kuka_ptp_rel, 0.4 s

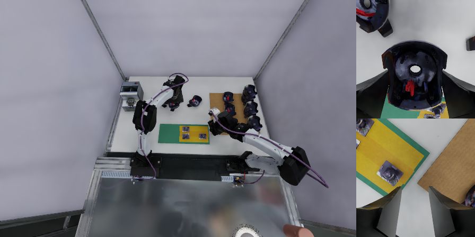R joints 42 61 36 -23 3 4, 212 -126 105, 53 41 -74, 60 -80 -1, 43. L joints -26 114 95 -50 -17 -35, 407 144 105, 43 13 -89, 21 -98 -4, 75. Camera -182 57 966, 47 5 -88, 4 -100 -3

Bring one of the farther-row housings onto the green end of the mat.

R: PTP_REL {A1 6.42, A2 6.06, A3 -1.04, A4 6.16, A5 2.19, A6 2.70}
R: GRIP(40.4)
L: PTP_REL {A1 -7.49, A2 -17.65, A3 -21.29, A4 -3.29, A5 -5.30, A6 -16.11}
L: GRIP(64.0)
